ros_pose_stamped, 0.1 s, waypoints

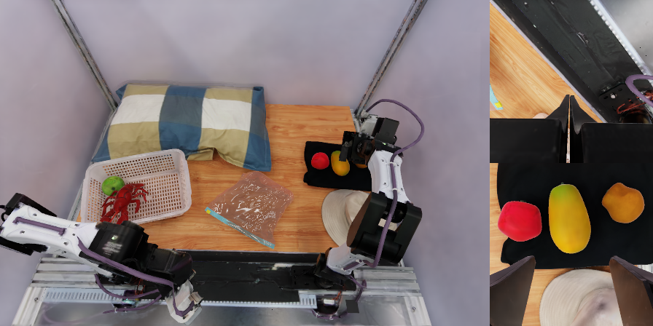R 378 -425 163, 67 -6 -74, -10 -100 -1, 78. L -25 106 201, -10 -38 -92, -72 66 -20, 0. Camera -149 -38 919, 54 -1 -84, 2 -100 2
right_pose: {position: {x: 0.3776, y: -0.4252, z: 0.1633}, orientation: {x: 0.933, y: -0.046, z: 0.357, w: 0.014}}
right_gripper: {position: 0.0783}
left_pose: {position: {x: -0.0254, y: 0.1060, z: 0.2006}, orientation: {x: 0.378, y: -0.904, z: 0.159, w: 0.119}}
left_gripper: {position: 0.0000}

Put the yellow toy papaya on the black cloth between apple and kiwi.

right_pose: {position: {x: 0.3635, y: -0.4195, z: 0.1893}, orientation: {x: 0.938, y: -0.037, z: 0.345, w: 0.006}}
right_gripper: {position: 0.0780}
left_pose: {position: {x: -0.0256, y: 0.1070, z: 0.2002}, orientation: {x: 0.379, y: -0.905, z: 0.155, w: 0.116}}
left_gripper: {position: 0.0010}
